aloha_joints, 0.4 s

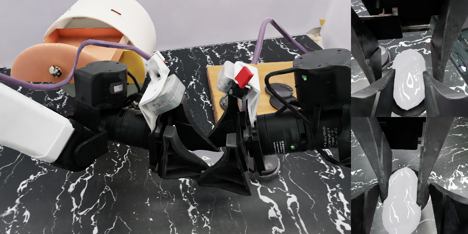R joints 33 68 18 28 -39 -12, 198 -51 108, 25 92 -31, 96 -27 -3, 69. L joints -39 105 42 46 69 16, 194 -54 110, -32 -94 -10, -95 32 0, 36. Camera -49 4 433, 73 -3 -68, -10 -99 -6
[-0.689, 1.839, 0.729, 0.797, 1.202, 0.284, 0.41, 0.582, 1.183, 0.308, 0.488, -0.677, -0.203, 0.77]

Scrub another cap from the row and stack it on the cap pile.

[-0.632, 1.755, 0.662, 0.777, 1.184, 0.288, 0.27, 0.585, 1.181, 0.311, 0.505, -0.672, -0.200, 0.62]
